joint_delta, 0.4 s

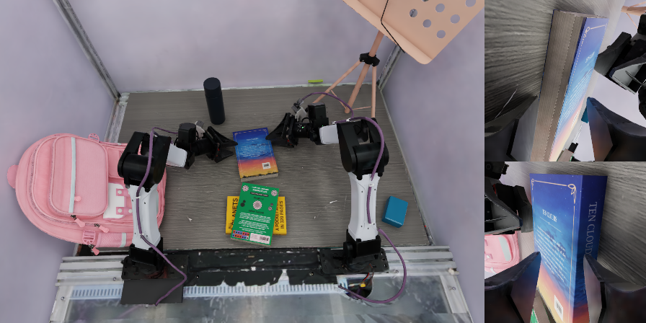R joints 8 128 73 13 -51 40, 447 -89 44, 34 84 -42, 9 -47 -88, 44. L joints -14 125 57 34 38 -70, 426 67 30, 49 -75 -44, 27 -35 90, 45. Camera -188 6 964, 51 2 -86, -2 -100 -4

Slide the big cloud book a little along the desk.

R494498487508497506501 L508473500478513515499
